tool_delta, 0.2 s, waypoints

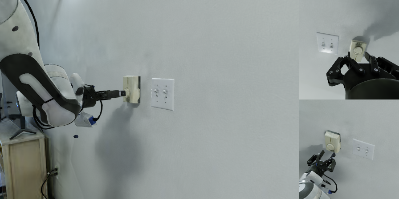R -121 87 810, 75 -2 66, -65 16 74, 61. Camera 563, 0 13 99, 100 -1 0

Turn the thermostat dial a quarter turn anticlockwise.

R499508523498502498501
